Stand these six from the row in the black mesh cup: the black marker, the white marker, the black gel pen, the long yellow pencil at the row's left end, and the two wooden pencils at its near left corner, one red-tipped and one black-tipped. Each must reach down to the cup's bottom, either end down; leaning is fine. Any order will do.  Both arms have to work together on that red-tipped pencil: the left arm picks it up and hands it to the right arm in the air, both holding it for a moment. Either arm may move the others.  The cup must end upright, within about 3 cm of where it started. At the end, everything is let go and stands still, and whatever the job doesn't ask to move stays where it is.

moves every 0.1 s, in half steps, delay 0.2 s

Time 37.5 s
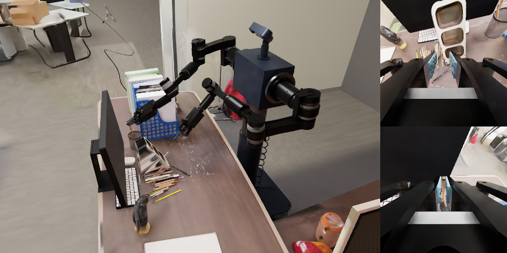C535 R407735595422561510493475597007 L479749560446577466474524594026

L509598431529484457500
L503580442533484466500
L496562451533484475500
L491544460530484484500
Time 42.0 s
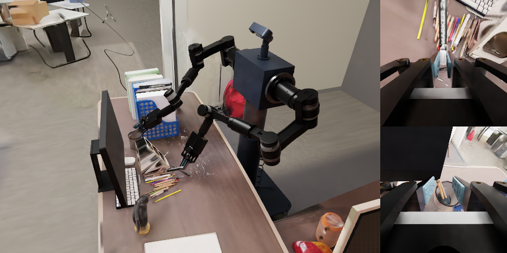C535 R413752602422561514497475597036 L490772542454585473434487574013

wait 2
R501498502
R504492505500504496500
R509486509498508490500
R514476511496508486500
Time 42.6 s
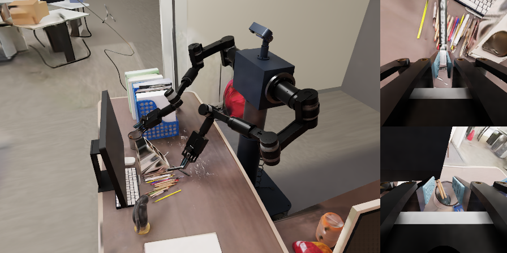C535 R413751603423562515499476597036 L490772542454585473434488574013

R522470510496510482500
R531462506495510478500
R540454502493510475500
R549446496491508474500
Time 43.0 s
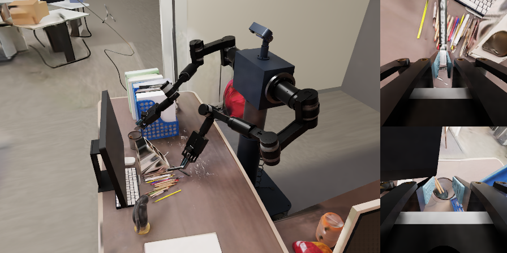C535 R417746605433572519504478598036 L490772542454585473434488574013

R560438487490506472500
R569430478488504468500
R576422469484500470500
R580418464485496472500
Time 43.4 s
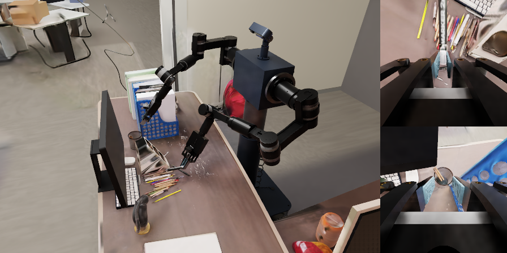C535 R430733603453587515504485599036 L490772542454585473434488574013

R581416466485494472500
R582414464484492474500
R579416465486490478500
R570424471487490481500
